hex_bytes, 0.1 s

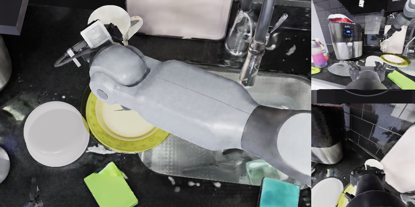R -139 975 599, -27 68 68, 81 -22 54, 8. L -296 1037 287, -5 26 96, 100 -1 5, 89. Camera 1154, 0 92 40, 100 0 0

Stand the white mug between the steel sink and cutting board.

7A392A80A7AF7EF848FFF800800800800800800000
